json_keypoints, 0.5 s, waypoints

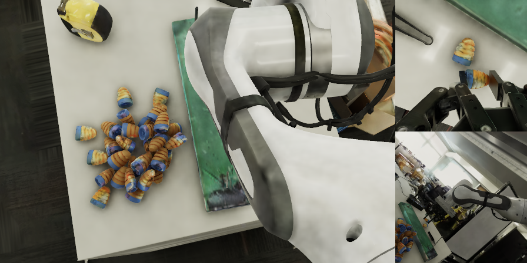R 737 17 31, 1 0 -100, 79 61 1, 34. Camera 462 148 700, 26 -2 -97, -8 -100 0
{"arm": {"points": [734.8, 16.3, 151.0, 715.2, 0.1, 30.6, 758.0, 33.0, 31.3]}}

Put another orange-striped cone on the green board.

{"arm": {"points": [675.9, 105.1, 181.7, 665.0, 99.1, 61.8, 686.0, 110.9, 61.7]}}
